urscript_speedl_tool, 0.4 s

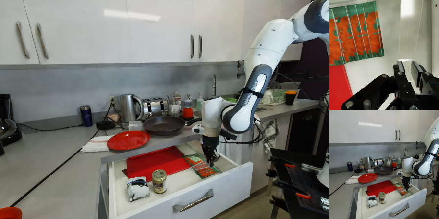R 204 437 584, 0 100 0, 24 0 -97, 18. Camera 375, -1 23 97, 100 6 0

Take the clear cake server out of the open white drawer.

speedl(in_tool([0.002, -0.003, -0.012, 0.00, 0.00, 0.00]), a=5)
rq_move(255)
